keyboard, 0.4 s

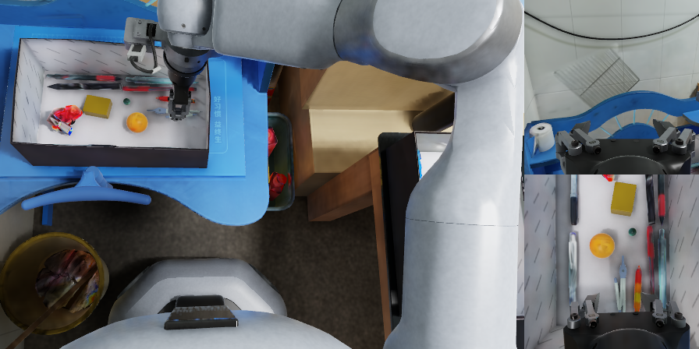R -57 837 318, -13 99 -7, -2 7 100, 61. L -334 579 249, 23 26 94, 97 0 -24, 90. Camera 906, 13 97 21, 99 -13 0

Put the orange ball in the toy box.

R> a78 r13 s27 e1 j14 x1
